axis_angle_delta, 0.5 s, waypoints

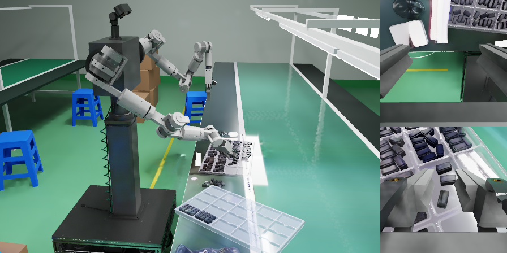R 559 93 58, 36 62 -70, 87 -49 1, 26. L 400 481 299, 2 -1 -100, -1 -100 1, 74. Camera 511 -1775 923, -10 93 -34, 99 10 0

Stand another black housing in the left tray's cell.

right position: -8.1 -16.8 -0.2; rotation: 0.03 0.05 1.00 22.3; gripper: 2.7
left position: -0.1 0.2 0.0; rotation: 0.50 0.60 0.63 0.1
